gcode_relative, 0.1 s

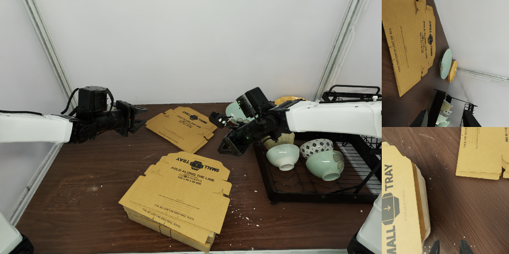R 328 -107 125, 29 56 -78, 83 -55 -9, 23. L 426 153 186, 67 -63 -38, 31 -23 92, 40. Camera -191 -15 654, 76 1 -65, 0 -100 -2

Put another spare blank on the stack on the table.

T1 G91 G1 X-0.2 Y-0.5 Z-3.8 A0.0 B0.0 C0.0 S23.0
T2 G91 G1 X-29.1 Y1.1 Z-4.5 A-0.9 B-1.2 C2.0 S40.4
